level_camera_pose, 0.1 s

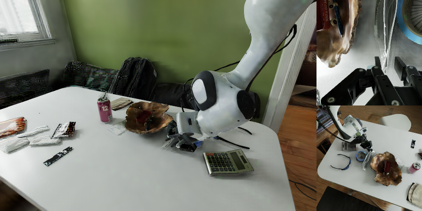R 43 415 523, -47 72 51, 65 68 -35, 30. Camera 453, -1 44 90, 100 2 0
R511604381453572551565568465030

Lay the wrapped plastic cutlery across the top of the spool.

R510605382453572552566567467030
